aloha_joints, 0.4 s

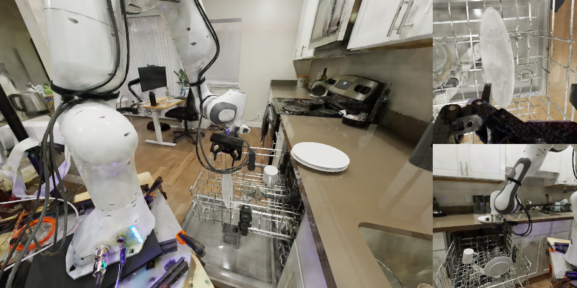R joints 12 13 -2 -143 16 151 -39, 437 90 -72, -10 11 -99, -58 80 15, 83. Camera 26 -415 358, 52 72 -45, 81 -59 0
[0.201, 0.225, -0.027, -2.501, 0.273, 2.640, -0.683, 1.00]

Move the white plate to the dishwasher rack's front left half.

[0.188, 0.279, -0.028, -2.468, 0.270, 2.676, -0.737, 1.00]
